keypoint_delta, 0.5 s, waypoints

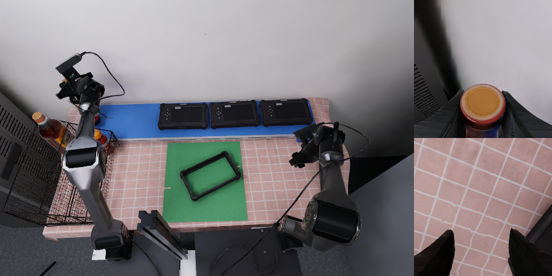R 328 811 385, -1 99 13, 91 -5 41, 47. L -541 675 650, -73 46 51, 60 5 80, 29. Camera 965, -2 86 51, 100 2 0

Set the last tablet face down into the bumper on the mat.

R563484500494498522513499488 L503459492480478489515483537
